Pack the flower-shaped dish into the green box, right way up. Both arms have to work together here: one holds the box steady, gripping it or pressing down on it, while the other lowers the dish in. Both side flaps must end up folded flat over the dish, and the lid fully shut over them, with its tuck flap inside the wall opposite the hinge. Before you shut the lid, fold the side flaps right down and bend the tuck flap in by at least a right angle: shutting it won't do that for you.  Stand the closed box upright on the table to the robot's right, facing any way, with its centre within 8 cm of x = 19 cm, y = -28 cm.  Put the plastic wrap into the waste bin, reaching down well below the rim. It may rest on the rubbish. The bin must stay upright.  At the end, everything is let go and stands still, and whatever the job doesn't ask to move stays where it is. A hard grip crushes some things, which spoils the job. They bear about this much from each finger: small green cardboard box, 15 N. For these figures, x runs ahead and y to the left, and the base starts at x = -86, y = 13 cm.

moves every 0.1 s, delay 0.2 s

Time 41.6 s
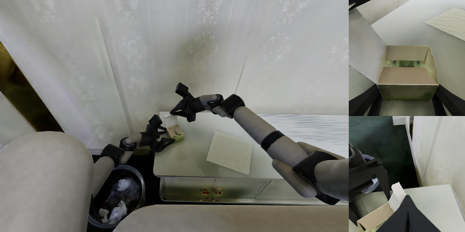C546 R495626372414550512514500599000e575584285 L497646359585534540543500409057e438596257

R499501498
R499501498
R499501498
R499501498
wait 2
R500495501
R499490502
R498485503
R499483504
R499485513
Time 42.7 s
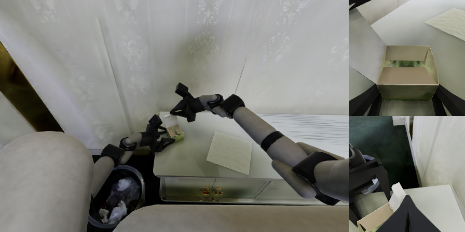C546 R495625372415550512515500599000e575584286 L497646359585534540543500409057e438596257

R500489521
R499495526
R498497526
R495506518
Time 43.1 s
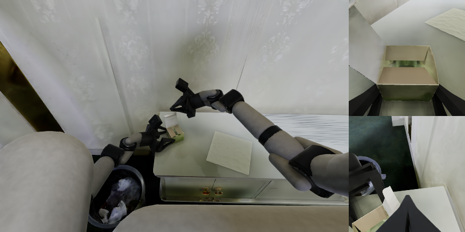C546 R496624378415551512515501599000e571581289 L497646359585534540543500409057e438596257

R493513511
R494518503
R497519500
R500501493
